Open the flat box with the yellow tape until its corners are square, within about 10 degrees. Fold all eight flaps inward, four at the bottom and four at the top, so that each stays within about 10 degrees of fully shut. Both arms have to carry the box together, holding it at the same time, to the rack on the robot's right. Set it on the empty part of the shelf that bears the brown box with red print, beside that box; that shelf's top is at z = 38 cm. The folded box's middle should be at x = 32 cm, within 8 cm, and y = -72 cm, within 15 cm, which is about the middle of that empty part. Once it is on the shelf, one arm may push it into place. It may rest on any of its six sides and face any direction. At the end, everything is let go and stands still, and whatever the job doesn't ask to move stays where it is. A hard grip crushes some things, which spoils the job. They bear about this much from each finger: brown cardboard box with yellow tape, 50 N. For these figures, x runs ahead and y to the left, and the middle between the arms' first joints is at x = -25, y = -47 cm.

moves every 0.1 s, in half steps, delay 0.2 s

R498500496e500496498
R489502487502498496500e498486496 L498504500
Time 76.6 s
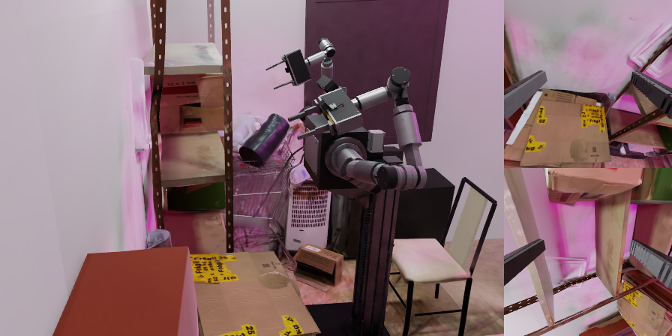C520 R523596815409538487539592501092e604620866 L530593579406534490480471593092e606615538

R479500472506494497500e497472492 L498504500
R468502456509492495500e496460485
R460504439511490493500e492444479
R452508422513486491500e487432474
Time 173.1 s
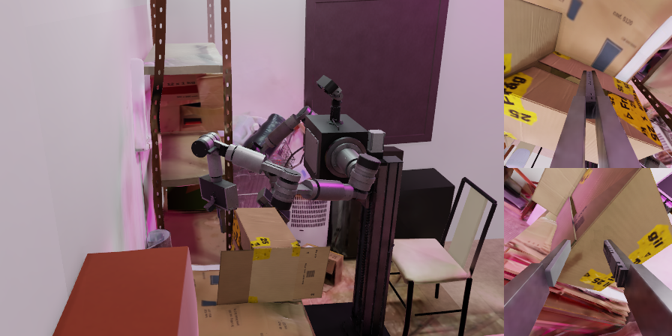C520 R519715664488509401432427502036e512693809 L477687596510600498439508579000e528629567

R496500500499498506500 L500492482
R496500500499498506512 L500492482498498502500
R496500500501498510512 L501492474496496502500
R494502499501498510506 L501492472
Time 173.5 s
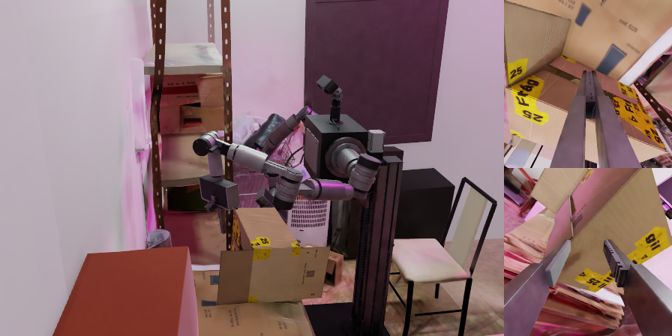C520 R517715663489508401437423501045e513694809 L477685591509600496437509577000e530628565

R494500497499498510500 L503492472498498502500
R496500498499496510500 L501492472498496502500
R496500500499496510500 L501492472498496502500
R494502499499498510500 L501492472498496502500
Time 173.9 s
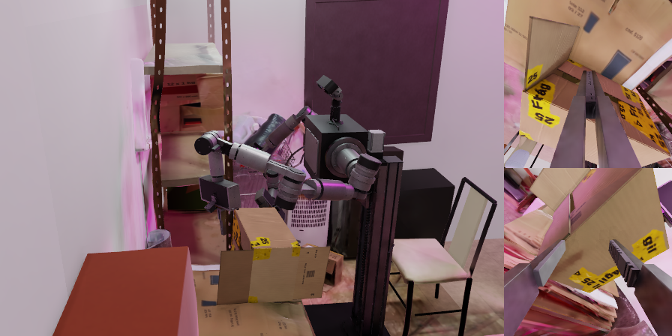C520 R516715663490507401442419500048e513695809 L478684586508600494436510576000e531627563

R498502500499498506500 L500496482
R498500500499498506512 L502498482
R496500500499498508512 L503498476498498502500
R494500497499498510505 L501498472
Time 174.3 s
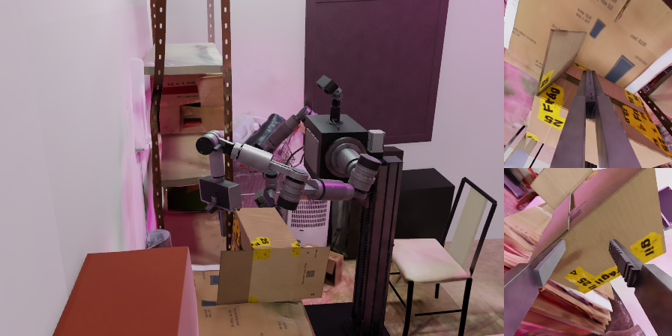C520 R515716663491505401447415500055e515696810 L478683581508599494435510575000e533627561

R494502497499498510500 L501498472498496502500
R494502499501498510500 L503498472
R496500500501498510500 L503498472498498502500
R494498499499498510500 L501498472498498502500
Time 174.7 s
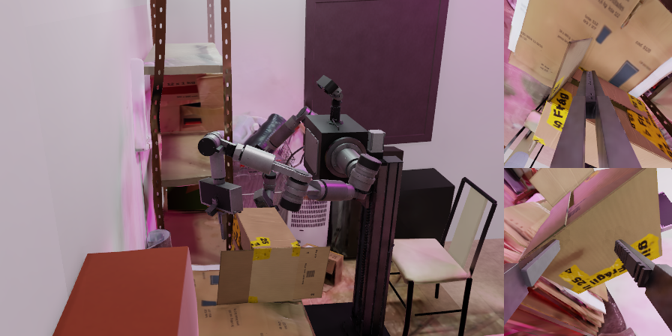C520 R513716663492504400453412500060e516698810 L479683575507599492433510573000e535627559

R496500500499498506500 L500498480
R498502498499498506510 L500500482498498500500
R496500498499496508510 L501500476
R496502498499496510500 L503500472498496502500
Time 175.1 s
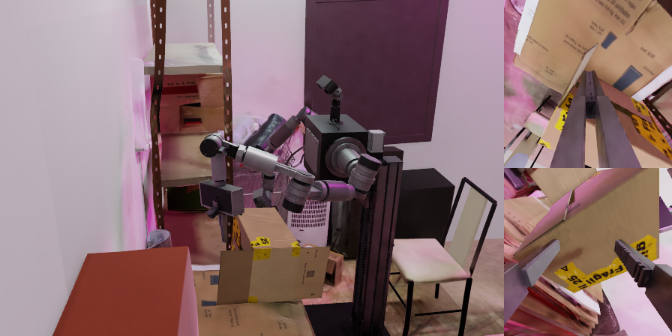C520 R512716662493503400459409500068e518699810 L479683570507599491432511572000e537627557

R496500498499498510500 L503500472
R498500498499498508500 L503500474
R496500498499498508500 L501500476500498500500
R496502498499498506500 L500500478
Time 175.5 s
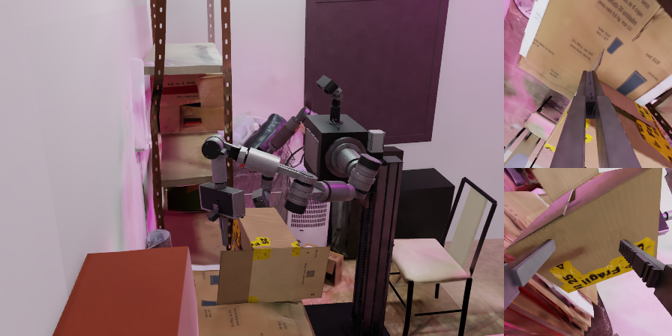C520 R511716662494502400466406500070e520702810 L480683564507599490430512571000e538627556

R498502500499498506500 L500502482498498502500
R498500500499498506500 L502502484
R496500496501498512500 L501500490
R493500493500496518500
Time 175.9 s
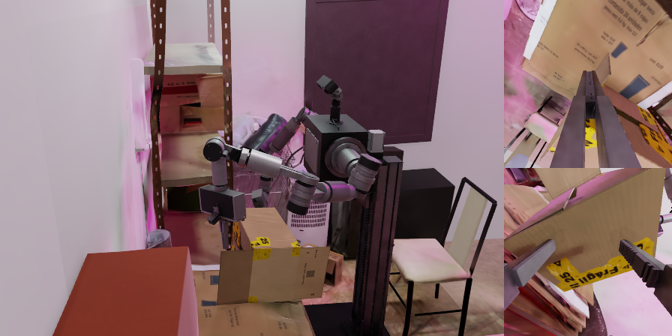C520 R510716662495502400469405500070e522703809 L481683561507599490430512570000e539627555

R493498491498496518500
R495500493499496514500
R497500494499496514500
R495500493499496514500
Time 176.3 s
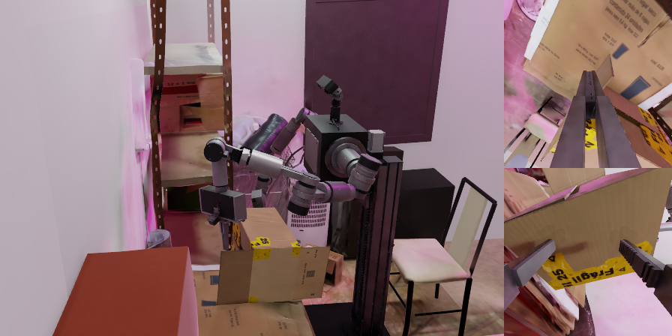C520 R508716660498501400483401500070e525706807 L481683560507599489429512570000e539627554

R497500494499496512500
R497500494499498510500
R499500494499498510500
R499500494499498508500
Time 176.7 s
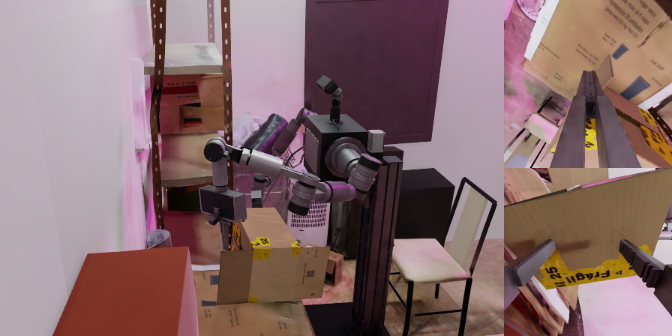C520 R506716659500500400492400500070e527708805 L481683560506599489429512570000e539627554

R498498496499498506500
R500498496499498506500
R500500496499498508500
R498500496499498508500
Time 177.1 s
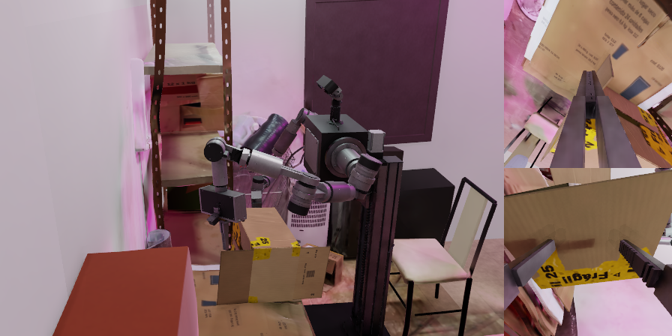C520 R506716658501500400498400500070e528708803 L481683560506599489429512570000e539627554

R496500496499498508500
R498500496499496510500
R498498496499496510500
R498498496499498508500
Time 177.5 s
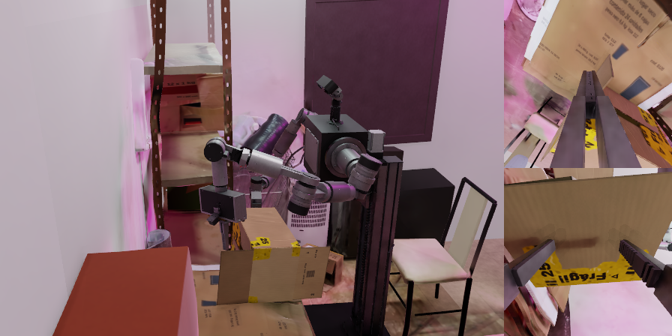C520 R505716658503499400504400501070e528709802 L481683560506599489429512570000e539627554

R499500494499498508500
R498500496
hold
hold
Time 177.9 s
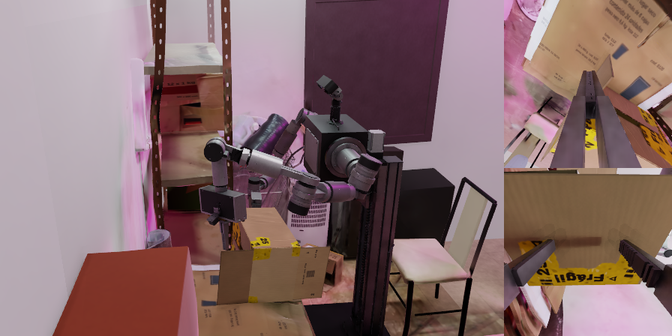C520 R504716657504499400509400501070e528709800 L481683560506599489429512570000e539627554

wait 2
L512500499500496500500
L524502499500492500500
L526504497502492500500
L523502496502494500500
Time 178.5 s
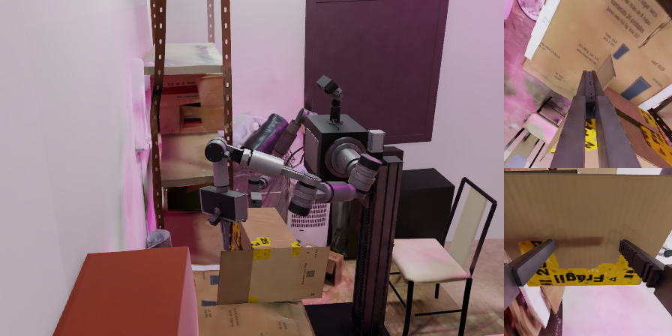C520 R505716657504499400509400501070e528709800 L483683560506599489427512568000e541628553

L510512497
L502524498
L498528500
L498528500
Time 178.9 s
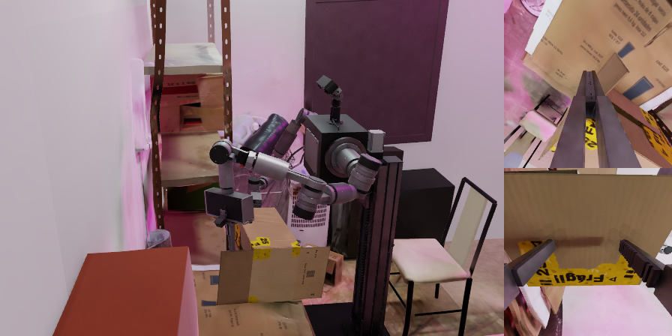C520 R505716657504499400509400501070e528709800 L486685559507599490426512566000e543629550

L498530500
L498530500
L498528500
L498528500
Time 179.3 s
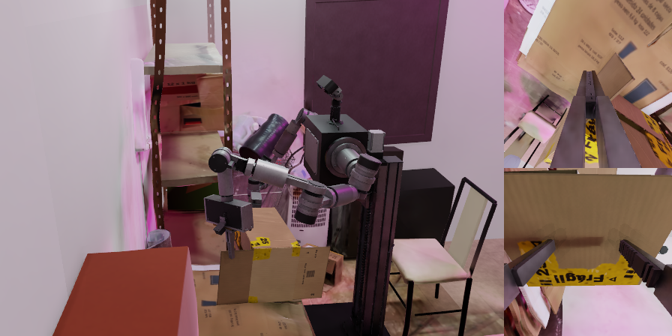C520 R505716657504499400509400501070e528709800 L485692559507599490426511566000e544633549

L500516500
L497508510500500498500
L492506521
L491506527502500496500
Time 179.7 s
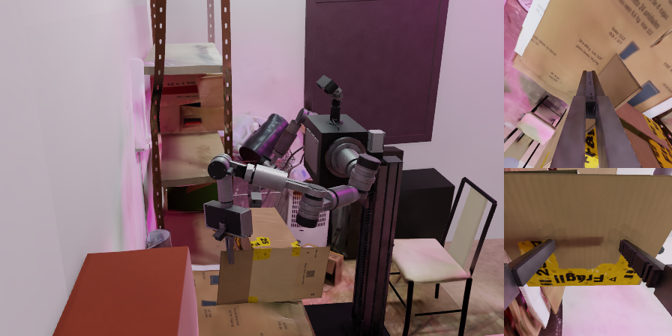C520 R505716657504499400509400501070e528709800 L484695560507599490426512566000e543634550

L491508527
L489508525
L491506525502500498500
L491506525502500496500
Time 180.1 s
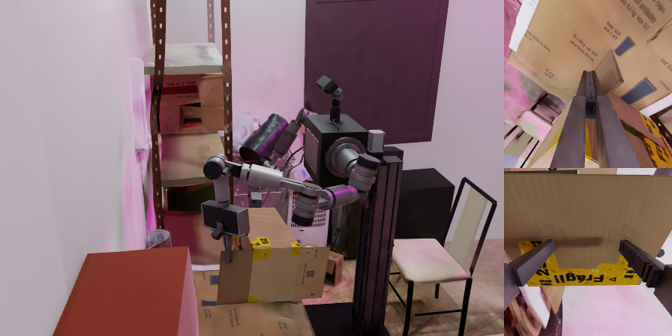C520 R505716657504499400509400501070e528709800 L482697565508599491426512566000e540634552

L497508528503502494500
L503508528503502494500
L503508526503502494500
L503508526501502492500
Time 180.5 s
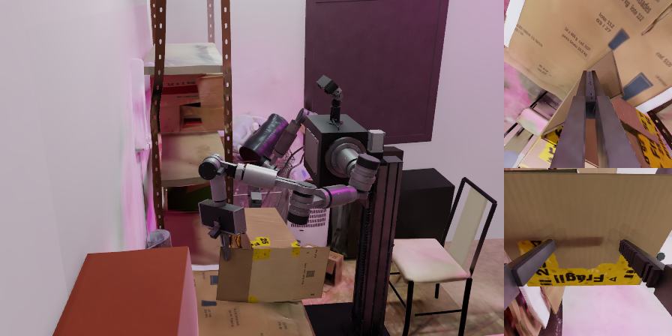C520 R505716657504499400509400501070e528709800 L481698571512599493427513567000e536634556

L505508529501502492500
L505506529503502494500
L505506525503502494500
L507508525503500492500
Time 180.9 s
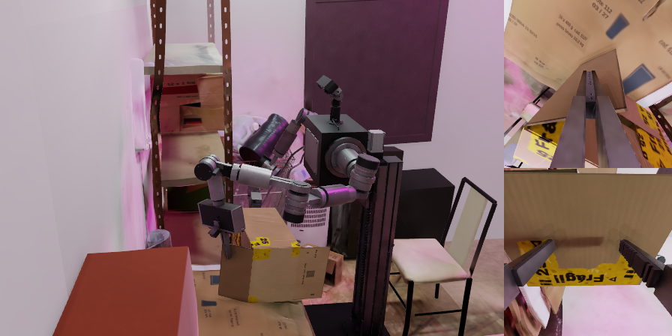C520 R505716657504499400509400501070e528709800 L482700576516599494428516568000e533635559

L509510527503500492500
L509510527503502492500
L509510525501502492500
L509510525501500490500
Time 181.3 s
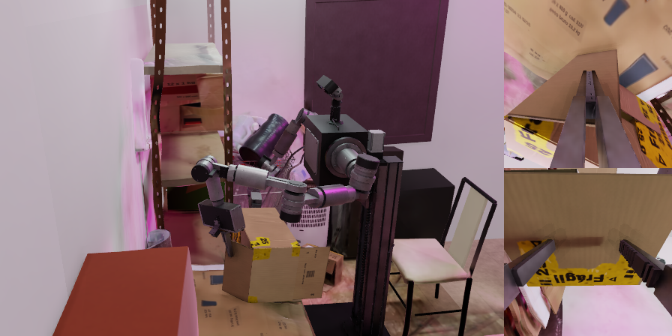C520 R505716657504499400509400501070e528709800 L484701582521598496430518569000e531636561

L509508527503500490500
L509508525503500492500
L508508521503502494500
L504506515
